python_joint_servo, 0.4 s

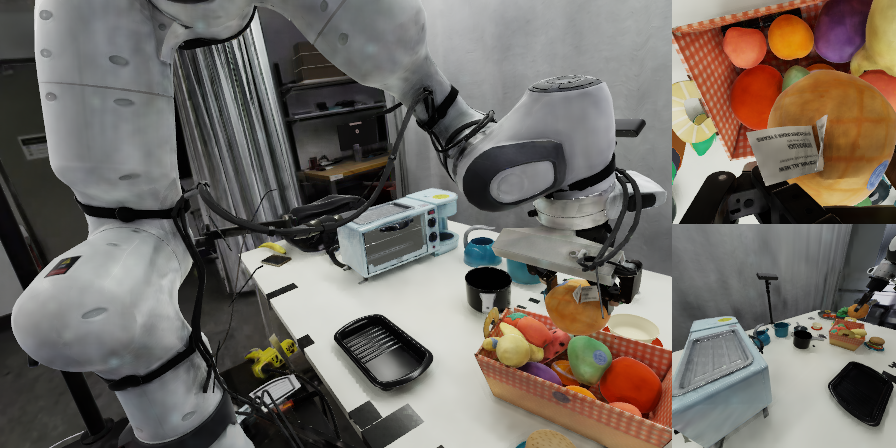R joints -19 14 0 -128 19 156 -39, 572 -185 214, 26 5 -96, -9 100 3, 70. Camera 65 -426 554, 41 86 -31, 86 -48 -18
arm.servo_j([-0.329, 0.236, 0.000, -2.238, 0.330, 2.717, -0.684])
arm.gripper.move(0.070)

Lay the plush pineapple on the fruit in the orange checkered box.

arm.servo_j([-0.488, 0.399, 0.122, -2.191, 0.491, 2.823, -1.110])
arm.gripper.move(0.030)
